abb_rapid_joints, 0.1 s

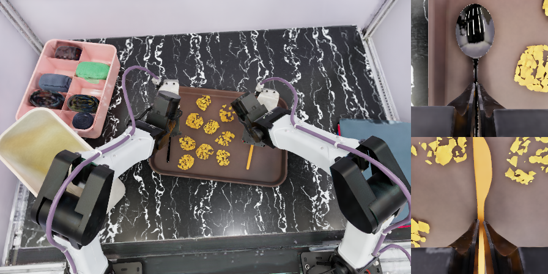R joints 31 114 73 -30 21 44, 365 -124 22, 44 -14 -89, -29 -96 1, 6. L joints -27 114 66 -3 -12 -15, 426 126 23, 65 -9 -76, -12 -99 1, 4. Camera 40 33 856, 37 -1 -93, -6 -100 -1
T_ROB_R: MoveAbsJ [31.0,114.1,73.1,-30.4,20.6,44.4], vmax, fine, tool0;
T_ROB_R: g_MoveTo 6.5;
T_ROB_L: MoveAbsJ [-26.8,113.8,65.7,-3.0,-12.2,-15.3], vmax, fine, tool0;
T_ROB_L: g_MoveTo 3.7;

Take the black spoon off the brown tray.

T_ROB_R: MoveAbsJ [30.3,110.8,77.3,-38.3,19.9,43.4], vmax, fine, tool0;
T_ROB_R: g_MoveTo 0.0;
T_ROB_L: MoveAbsJ [-27.0,109.2,68.9,-12.6,-11.7,-14.5], vmax, fine, tool0;
T_ROB_L: g_MoveTo 0.0;
